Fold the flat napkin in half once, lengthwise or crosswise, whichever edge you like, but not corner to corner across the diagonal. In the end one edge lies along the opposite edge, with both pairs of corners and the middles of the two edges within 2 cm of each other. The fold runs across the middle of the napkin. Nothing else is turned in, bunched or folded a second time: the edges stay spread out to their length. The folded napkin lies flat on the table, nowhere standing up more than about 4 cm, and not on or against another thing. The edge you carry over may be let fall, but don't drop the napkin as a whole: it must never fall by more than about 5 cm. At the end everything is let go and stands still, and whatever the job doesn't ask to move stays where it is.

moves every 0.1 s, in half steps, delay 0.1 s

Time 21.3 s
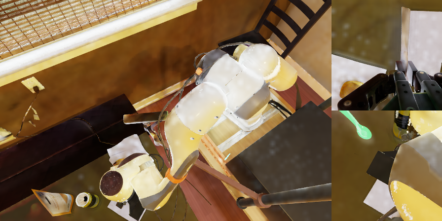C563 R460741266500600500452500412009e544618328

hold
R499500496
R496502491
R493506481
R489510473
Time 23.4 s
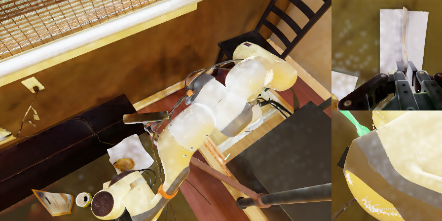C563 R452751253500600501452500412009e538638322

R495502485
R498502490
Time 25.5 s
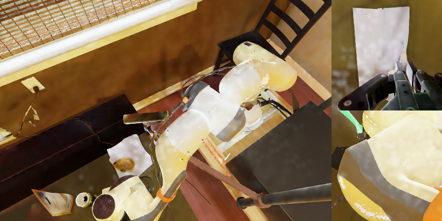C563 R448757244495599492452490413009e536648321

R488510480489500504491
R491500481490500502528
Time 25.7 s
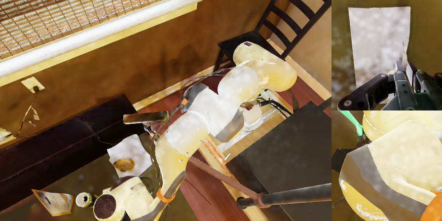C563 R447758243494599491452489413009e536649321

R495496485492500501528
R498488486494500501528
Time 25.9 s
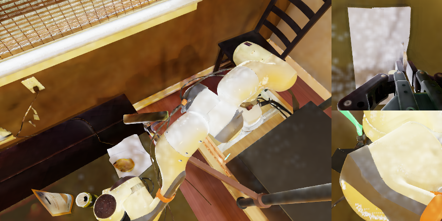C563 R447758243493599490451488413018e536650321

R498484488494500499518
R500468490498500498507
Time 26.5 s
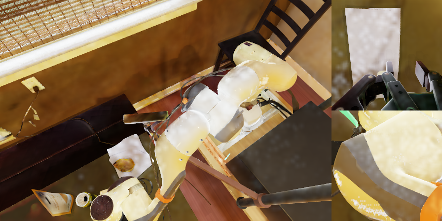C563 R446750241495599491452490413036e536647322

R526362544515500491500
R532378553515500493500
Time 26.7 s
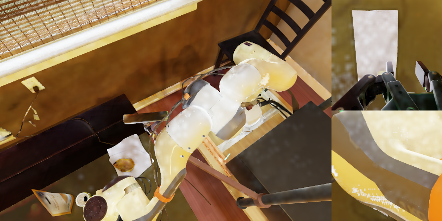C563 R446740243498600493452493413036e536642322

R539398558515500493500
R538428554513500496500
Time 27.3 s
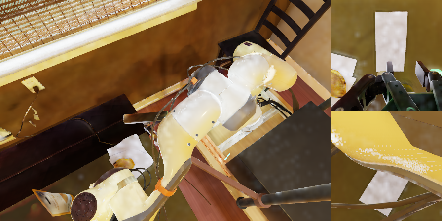C563 R450725249501600499452499412036e539630325

R516496520
R513494516
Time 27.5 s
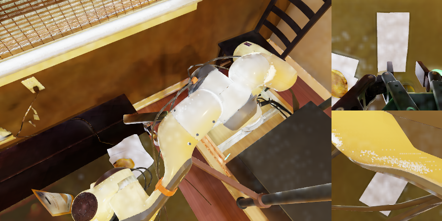C563 R450726249501600499452500412036e539630325

R513492516
R515494514
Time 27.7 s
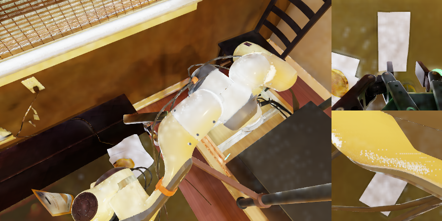C563 R450724250501600500452500412036e540629325

R514502512
R512512512
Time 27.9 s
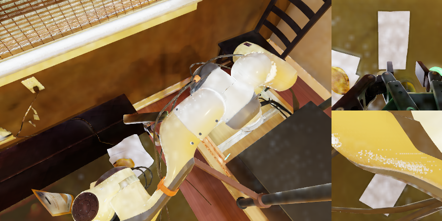C563 R451722250500600500452500412036e541627325

R508518511
R503518506
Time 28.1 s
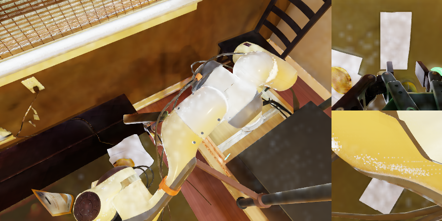C563 R452723251500600501452501412036e541626325

R500512500
R499504496
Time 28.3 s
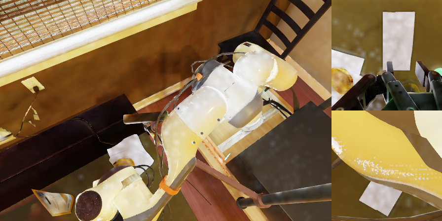C563 R452725252500600501452501413036e542625325

R497500492
R497498492
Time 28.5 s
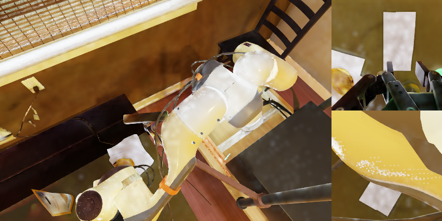C563 R452724252500600501452501413036e542625325

R497498492
R497498492
R497498492
R499500492
R499502494
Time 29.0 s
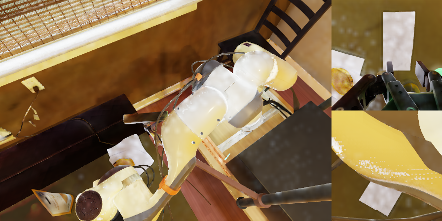C563 R452724252500600501452501413036e542625325

R499502496
R500504498
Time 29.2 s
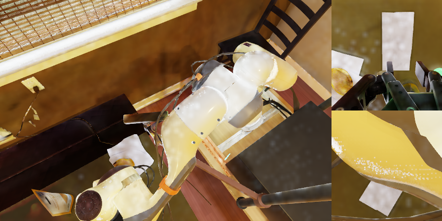C563 R452724251500600500451500413036e542625325

R500504498
R500504498
R500504500
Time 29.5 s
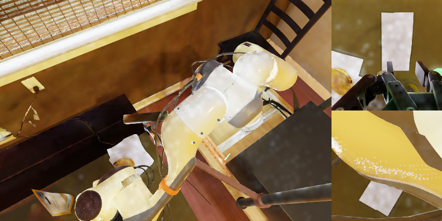C563 R452724251500600500451500413036e541626325

hold
hold
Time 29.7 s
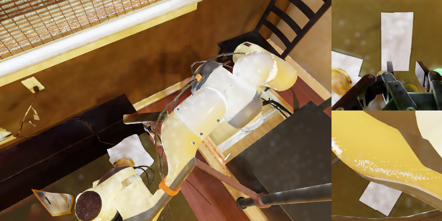C563 R452725251500600500451500413036e541626325

hold
hold
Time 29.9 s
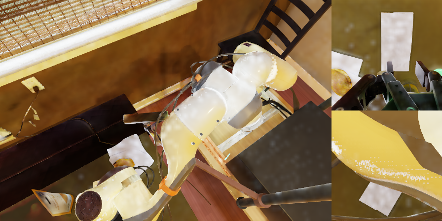C563 R452725251500600500451500413036e541626325

hold
hold
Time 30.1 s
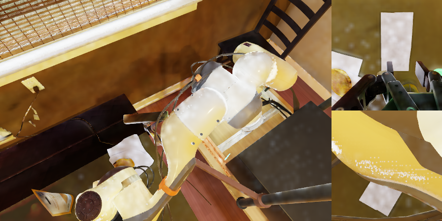C563 R452725251500600500451500413036e541626325

hold
hold
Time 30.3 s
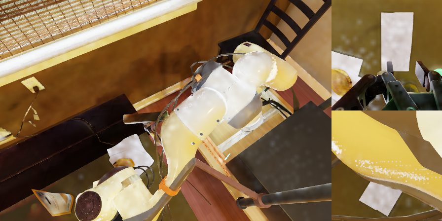C563 R452725251500600500451501413036e541626325

hold
hold
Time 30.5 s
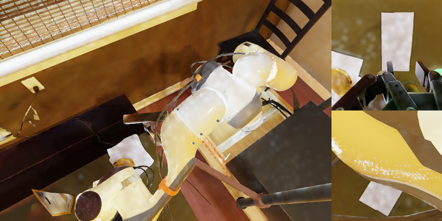C563 R452725251500600501451501413036e541626325

hold
hold
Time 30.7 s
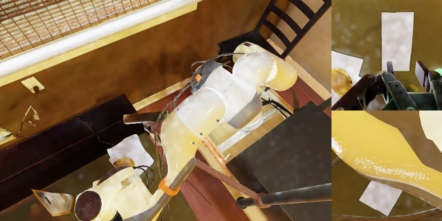C563 R452725251500600501451501413036e541626325

hold
hold
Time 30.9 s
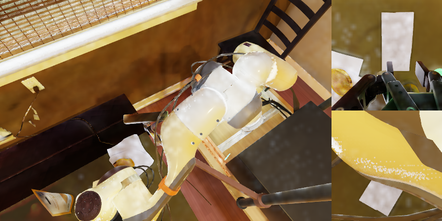C563 R452725251500600501451501413036e541626325

done
